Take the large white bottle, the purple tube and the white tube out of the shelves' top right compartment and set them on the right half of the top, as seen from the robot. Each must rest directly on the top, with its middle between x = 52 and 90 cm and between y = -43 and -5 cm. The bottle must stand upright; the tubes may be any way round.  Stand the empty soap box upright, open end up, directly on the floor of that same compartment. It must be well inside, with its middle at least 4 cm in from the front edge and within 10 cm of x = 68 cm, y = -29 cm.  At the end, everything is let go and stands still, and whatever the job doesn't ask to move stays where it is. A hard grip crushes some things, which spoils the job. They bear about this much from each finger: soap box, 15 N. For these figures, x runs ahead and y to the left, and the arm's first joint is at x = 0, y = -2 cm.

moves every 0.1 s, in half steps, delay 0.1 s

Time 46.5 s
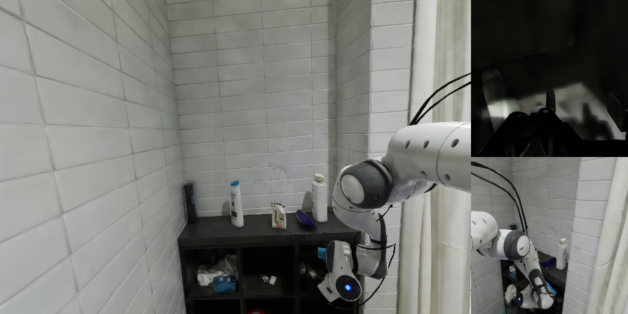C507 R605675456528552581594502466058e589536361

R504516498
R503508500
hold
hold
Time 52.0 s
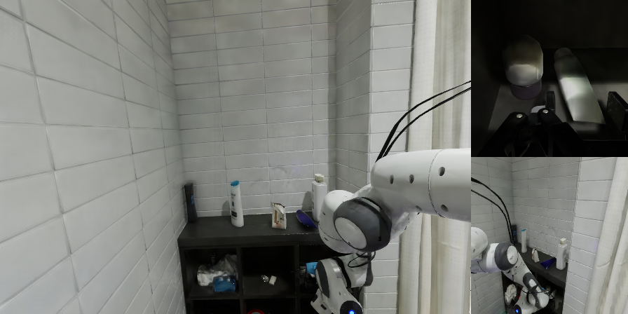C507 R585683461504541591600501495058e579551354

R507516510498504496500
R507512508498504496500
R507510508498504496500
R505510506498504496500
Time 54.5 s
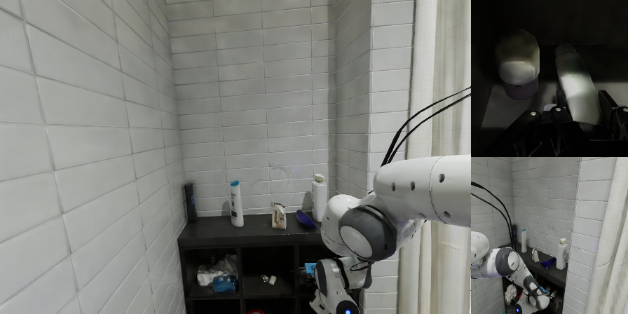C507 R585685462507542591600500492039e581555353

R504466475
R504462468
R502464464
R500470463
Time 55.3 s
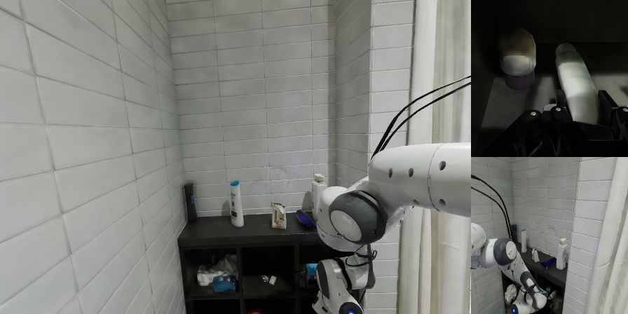C507 R586682456509543590600498491039e576547354

R501482478504496505490e469478494
R499482484504496505490e472482494
R499482492504496505490
R501480498505496504490
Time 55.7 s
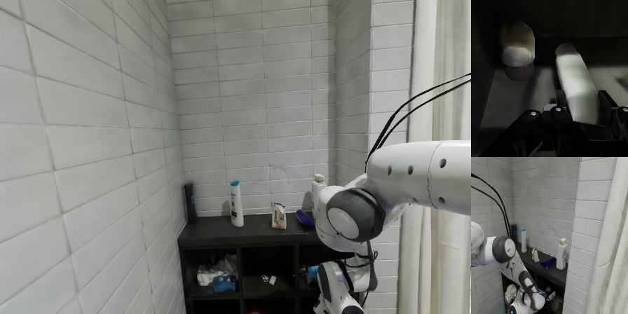C507 R586682452509544590600498491039e574546354

R503480502505496504490
R506480505505498504490
R504480505505498504490
R502484504
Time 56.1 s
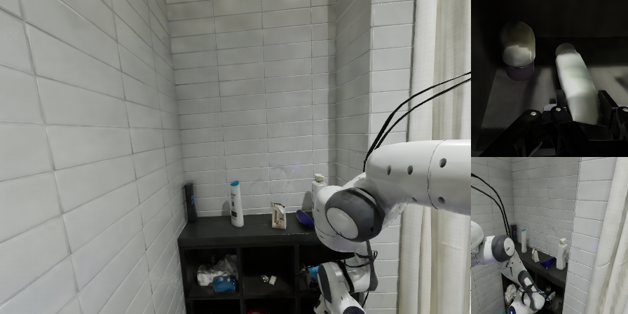C507 R587682452509543590600499491039e573545354

R499490502
R497496500
hold
hold
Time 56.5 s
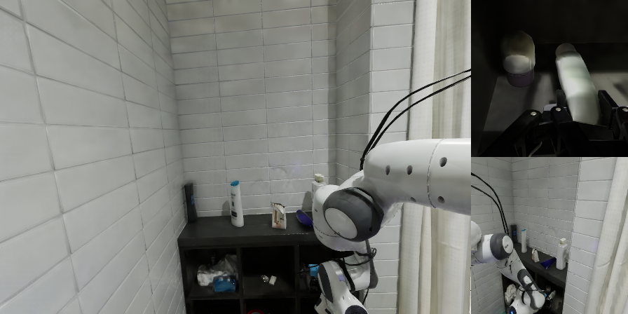C507 R587680452507542591600500492039e572544353

hold
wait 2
R501498478
R504492455500504500490
R504488428
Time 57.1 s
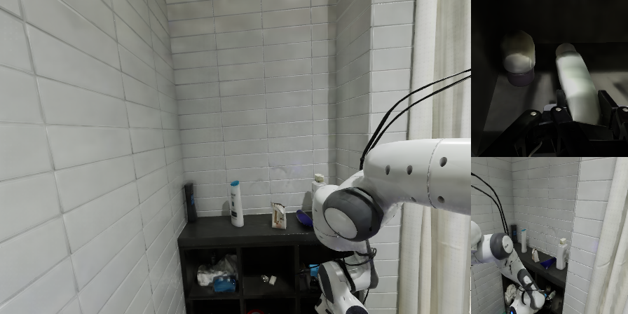C507 R587680451507542591600500492039e571543353

R502482407500508500490
R499476397500510500490
R503470392498512499490
R506464392498514499490
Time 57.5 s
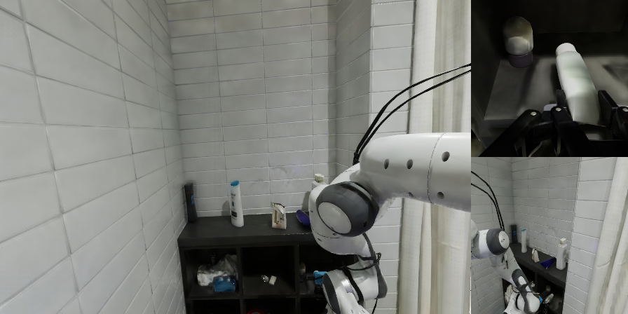C507 R587679440507542591600501492039e567539352

R509462394501516498490
R510466423501514498490
R513448415501516498490
R517428403501518498490
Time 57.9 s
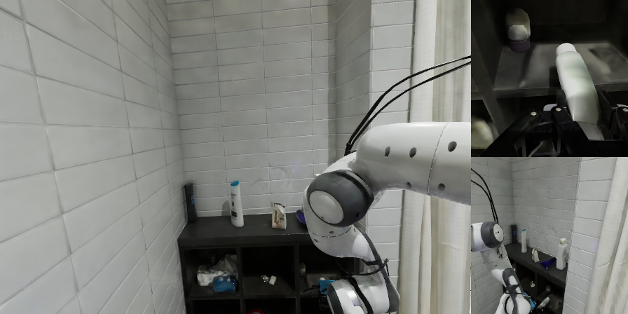C507 R587676426511542590599500488039e561532350

R523392410501522498490
R523364420501522498490
R522338447501522498490
R523324470501522498490
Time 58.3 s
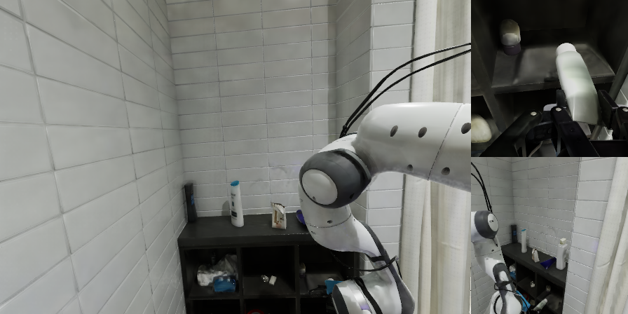C507 R590665414517542589598500482038e556521347

R528316486501522498490
R532318491500522497490
R532322491497522498490
R530324490495520496490
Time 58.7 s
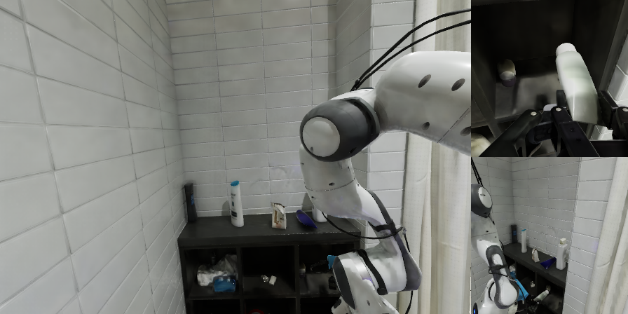C507 R593641413523541588597502474038e557498343

R526326492495520496490
R525326494496520495490
R526332512498520496490
R527338530497518498490
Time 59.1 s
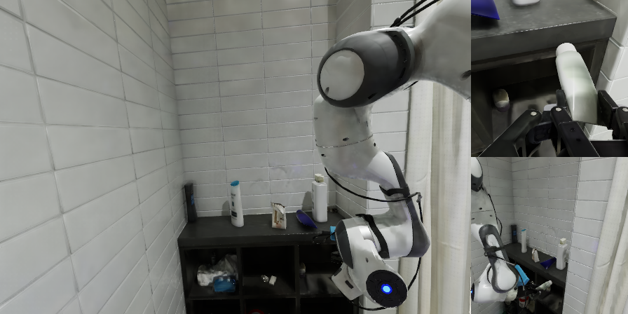C507 R597618413530541586594502467038e564477335

R530378557497516498490e581408455
R531414576497512498490
R531448586495510496490
R531480598495508496490
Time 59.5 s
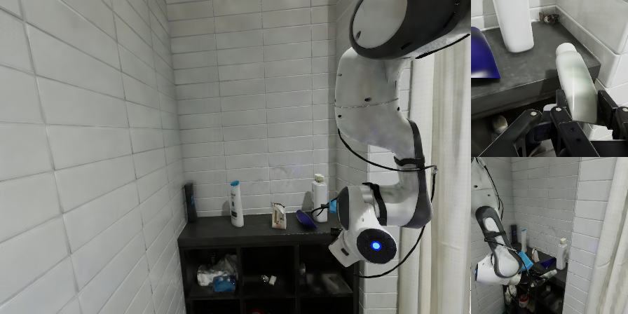C507 R601601419534541585592502462038e574464328

R526502609495506496490
R522516611496504495490
R521530616496502495490
R521538616495500494490
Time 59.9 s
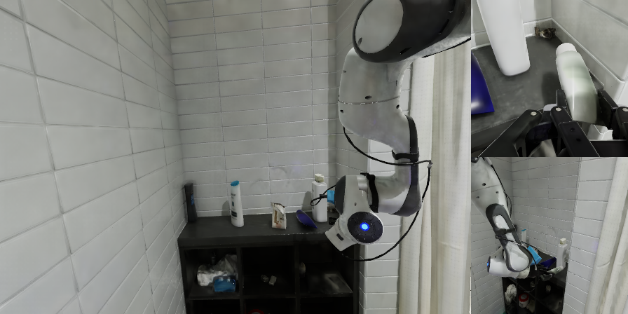C507 R605598430537541584591503458038e577465331

R517540610495498494490
R512534594495498494490
R509538579495498496490
R504540568495498496490
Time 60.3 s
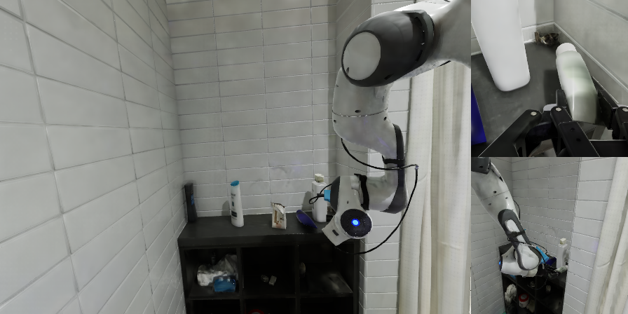C507 R608602440538541583591502458038e576471338

R503540560495496496490
R499538554
R498532546
R496530539
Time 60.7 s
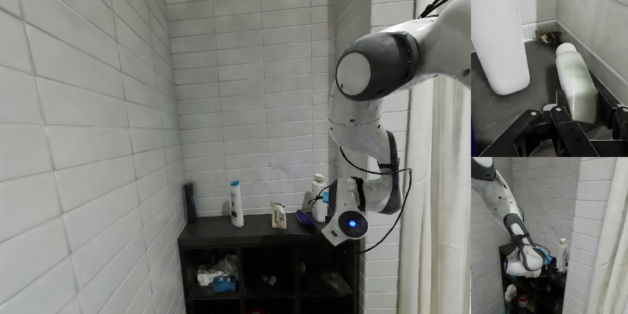C507 R609605445538541583591501458038e575475341

R494530535
R493530532
R494532531
R496534532
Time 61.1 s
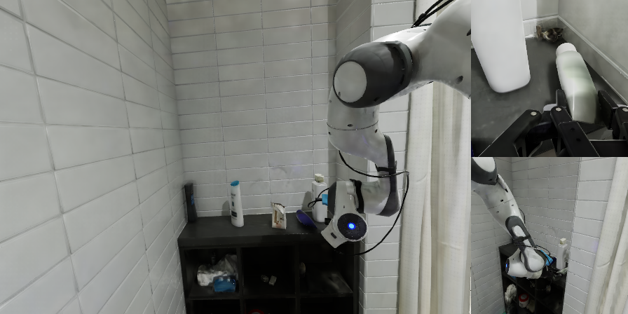C507 R609608446538541583591500459038e575478343

R496528529
R496522529
R494516528
R494512528
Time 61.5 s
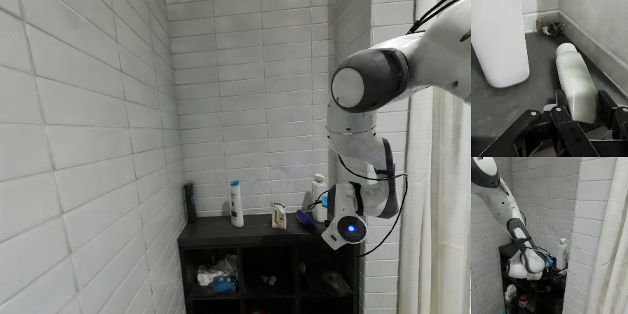C507 R609610447538541583591499459038e575480344

R494512528499500502522
R495512524499500502522
R498510516499500502522
R498508509498500499515
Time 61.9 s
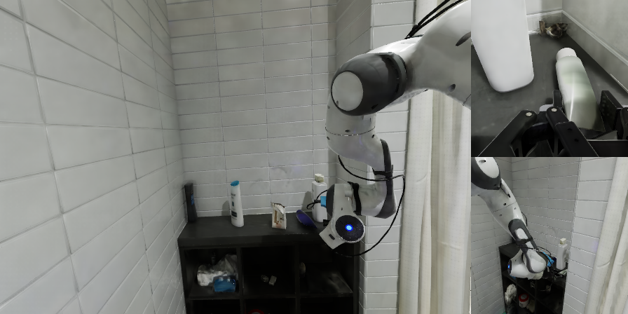C507 R609611450537541583591500459049e575481345

R499504502498500499506
hold
R498498496
R501496496
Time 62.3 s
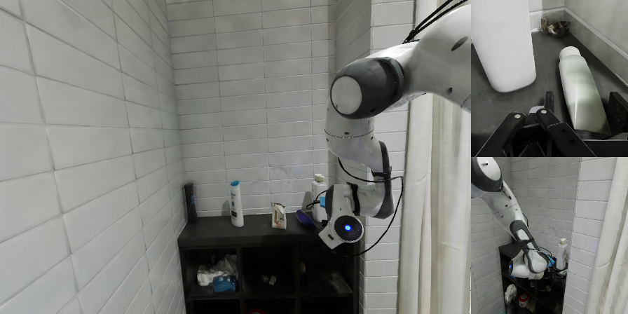C507 R608612451537542583591501459060e575483346

R501496496
R501496496
R501496496
R501496496
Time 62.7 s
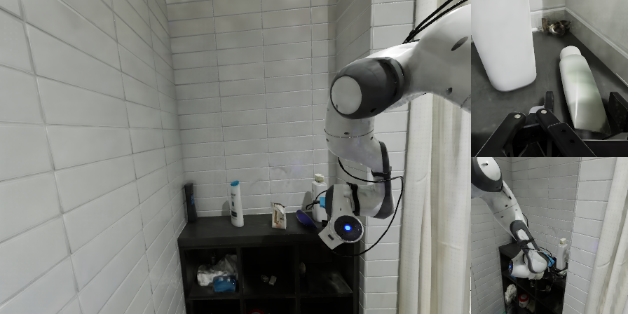C507 R608612451537542583591500459060e575483346

R501496496
R501496496
R501496496
R501496496
R501496496
R501496496
R501496496
R500496497
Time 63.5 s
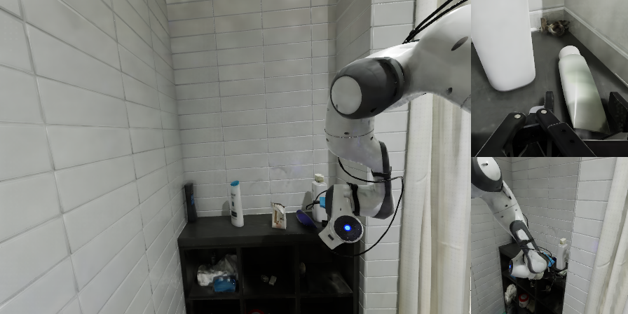C507 R609612450537542583591500459060e575482346

R500496497
R498496499
hold
hold
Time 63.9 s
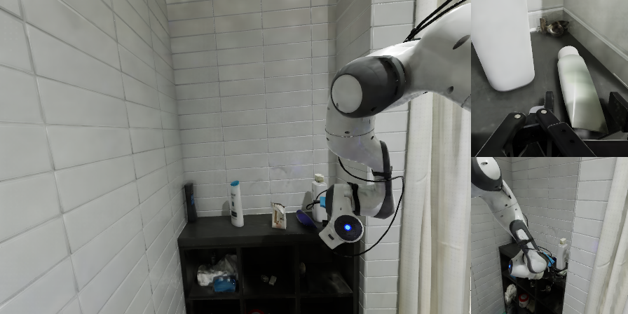C507 R609612450538542583591500459060e576482346

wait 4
R494478488
R485458474
R457436458501498498500
R432422447503496500500
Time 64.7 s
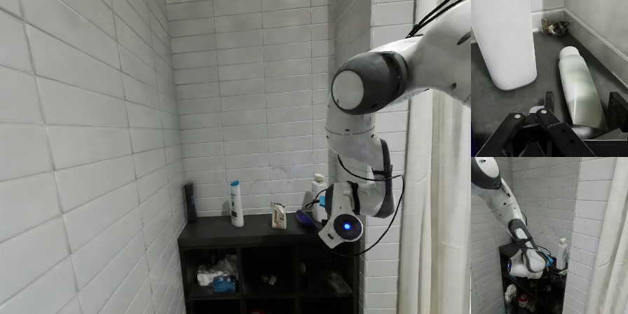C507 R607610448537542583591500459060e575480344

R414432451504494498528
R407448458504492498528
R410464467505492496526
R433480480504494498517
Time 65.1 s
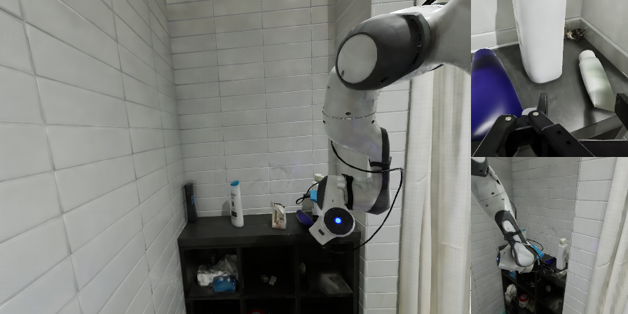C507 R594602442535542584592500462076e572472336

R432486487504494498508
R429490492507494498500
R418488496507494498500
R430490497507494498500
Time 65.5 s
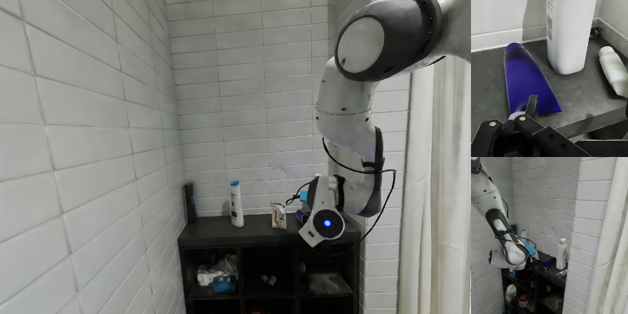C507 R582600439532541585594500465089e569470333

R423490500506492499500
R418492506506492499500
R410492510506492499500
R422492514506494499500
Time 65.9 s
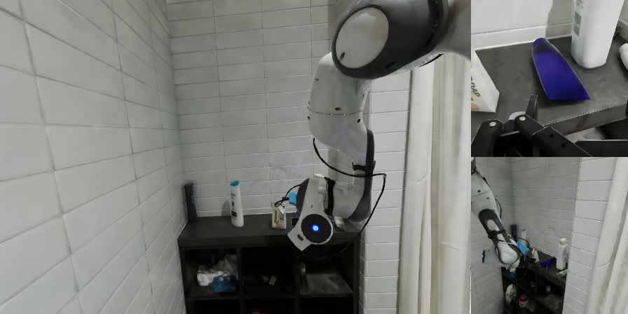C507 R571599437529539587595500468089e566470330

R418496519506494499500
R416500522507494498500
R409504525507492498500
R421510526507494498500
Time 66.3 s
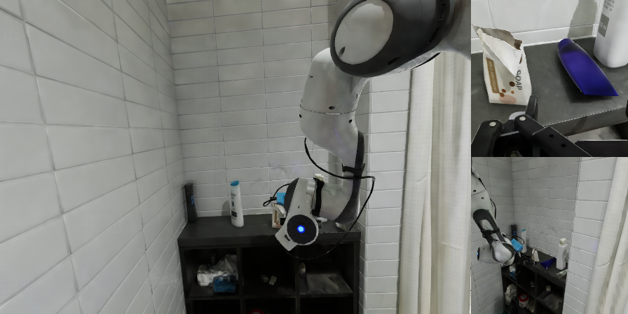C507 R559597437526538589596500472089e563470329

R427516528506494499500
R438520529506494499500
R443520530504496498500
R451518528504496498500
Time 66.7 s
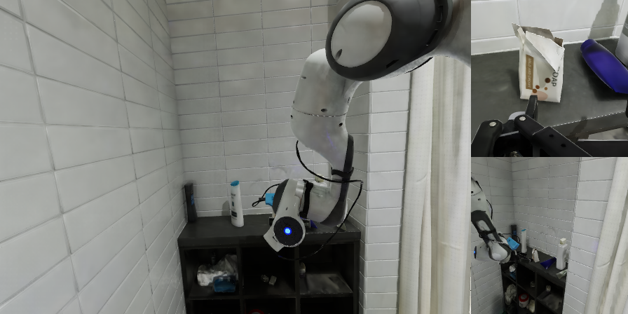C507 R549597438523537590597500475089e561472328

R455518526
R462518524
R466518522
R469516522506498499500
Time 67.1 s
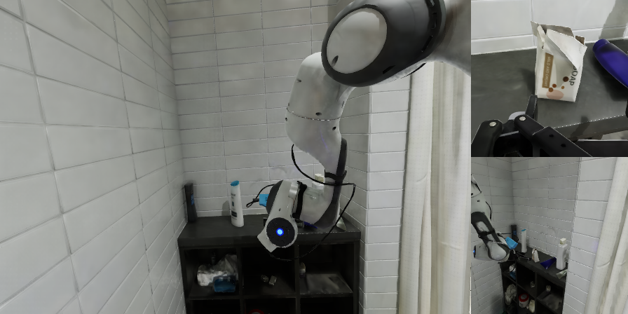C507 R544598439522537590597500476089e559474328

R469516522
R470516520
R476516519
R481516518
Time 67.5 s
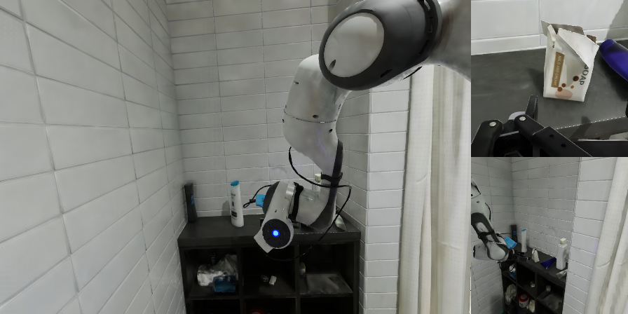C507 R541598440522536591597500477089e558475329

R487514518
R490514517
R490514517
R490512517
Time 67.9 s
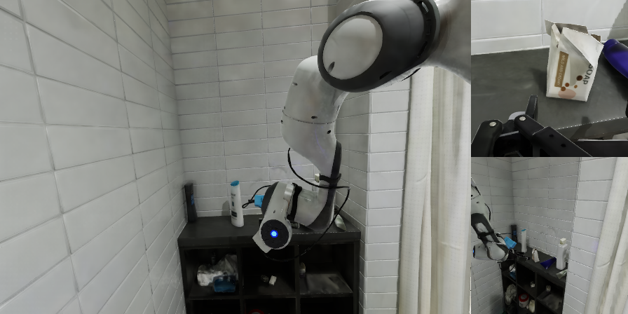C507 R540598440522536591597500477089e558476329

R491514516
R493512510
R496508505
hold
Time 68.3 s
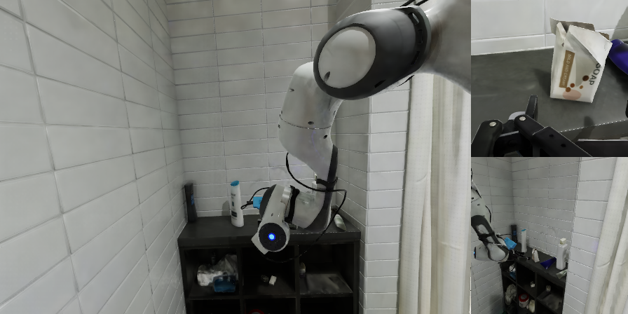C507 R538600442522534591597499477089e556478330

hold
R503494500
R503494500
R504494498
R504496498
R504496498
R504496498
R502496497
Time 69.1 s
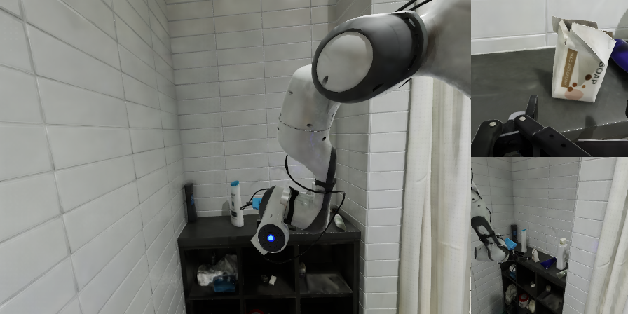C507 R538601443522534591597499477089e556479330

R502496497
R501496496
R501498496
R501500496
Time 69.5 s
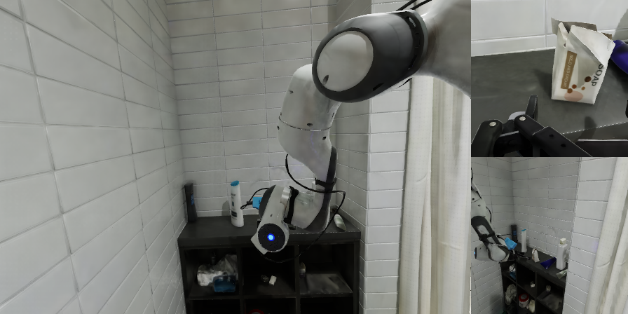C507 R538600443522534591597500477089e556479330

R502502494
R502502494
R501502496
hold
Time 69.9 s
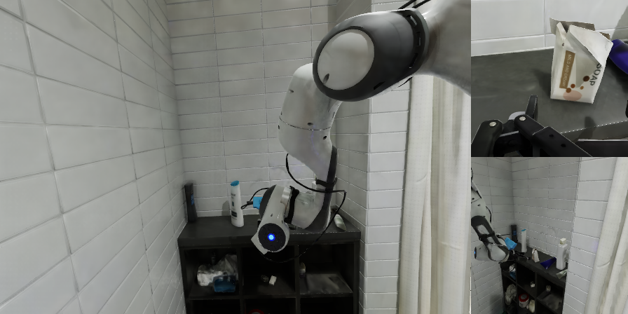C507 R539600442522534591597500477089e556478330

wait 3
R504514515500496500500
R509528532500494500500
R515542554500492500500
R516554569500490500500
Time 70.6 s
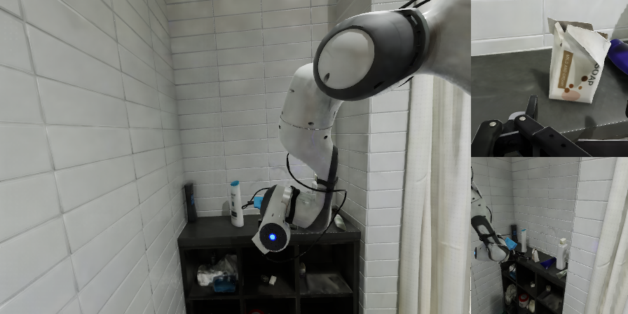C507 R540600443521534591597500477089e557479331

R510554570500490500500
R503548570501492498500
R496540565501492498500
R492534561501492498500
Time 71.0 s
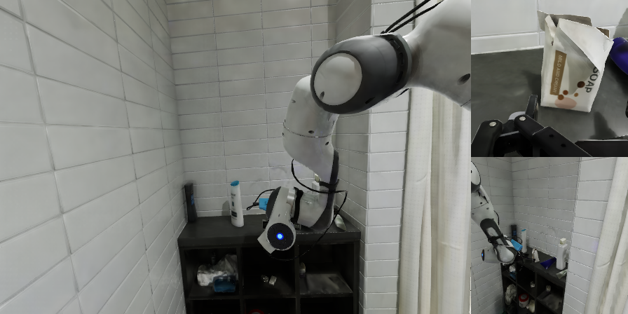C507 R544605450520535591598500478089e558483335

R487528550501492498500
R491524546501492498500
R492522541501494498500
R492522541500494497500
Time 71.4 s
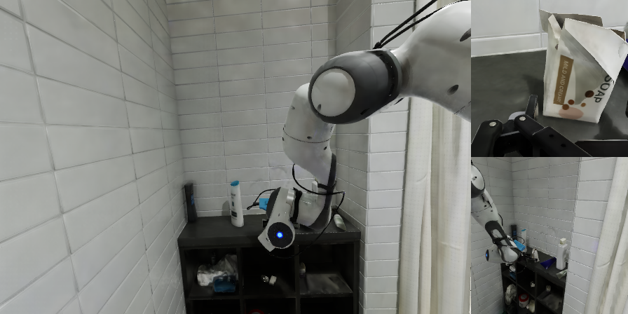C507 R544606455519535592598501479089e559486338

R493522540500494497500
R494520541501494496500
R496520539501494496500
R494520535501492496500
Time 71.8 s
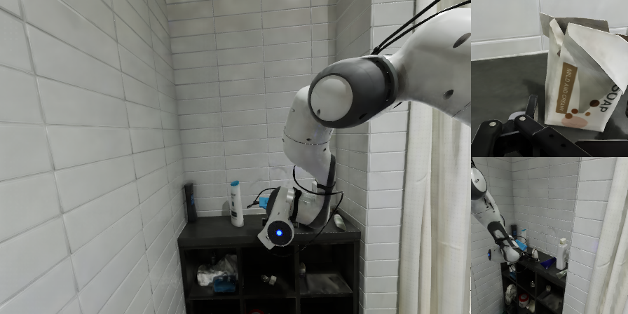C507 R544607458519535592598502479089e559488340

R493520530499492494500
R492520524499492494500
R492518521499494494500
R491518518499494494500
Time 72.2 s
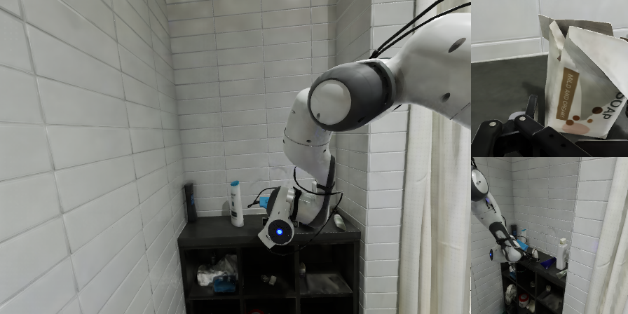C507 R544607460519535592598502479089e559489340

R491518518499494494500
R494516515500494493500
R494512511501494496500
R495506506
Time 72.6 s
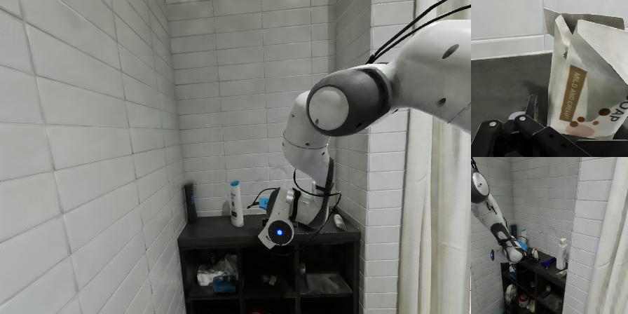C507 R544609461518535592598501481089e559491341

R496500502
R496496499
R498494496
R499494494
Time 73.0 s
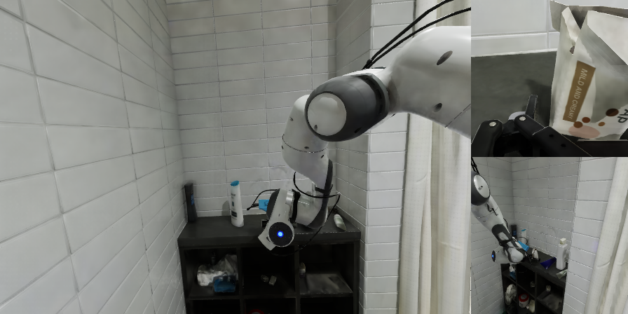C507 R543610462517535592598500482089e559493342

R501496496
R504496495
R505496496
R505498496
R504498495
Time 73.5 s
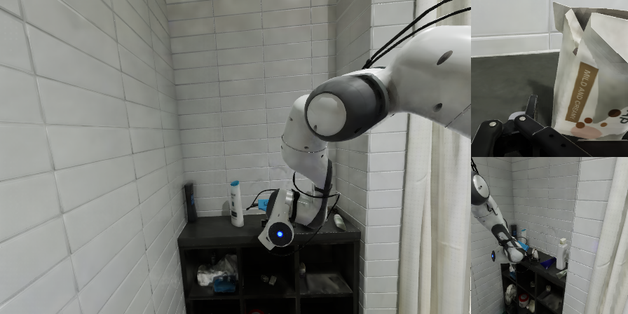C507 R543610462516534592599499483089e558493342

R502498494
R502498494
R502498494500502500476
R501496496500502500476
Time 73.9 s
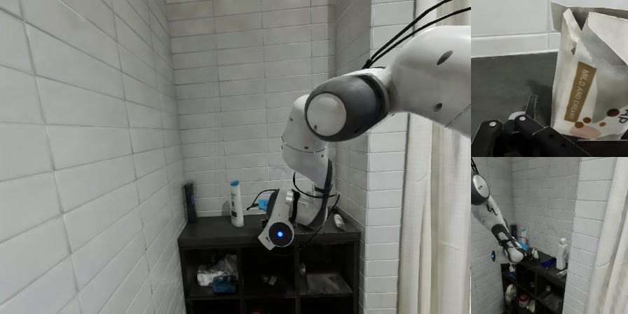C507 R543610462517535592598500482087e558493342

R501496496500502500479
R501496498500502500489
R501496498
hold
